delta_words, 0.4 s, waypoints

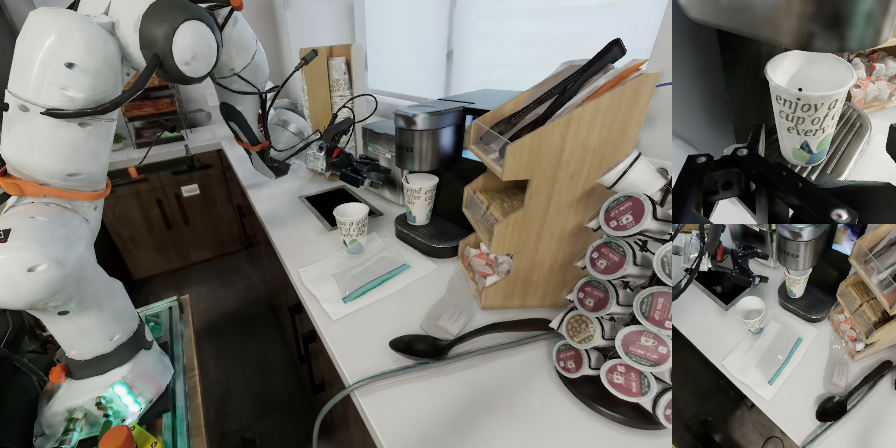R 100 325 798, 87 31 -39, -41 -1 -91, 88. Camera 477, -5 49 87, 100 9 0

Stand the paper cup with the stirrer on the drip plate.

done
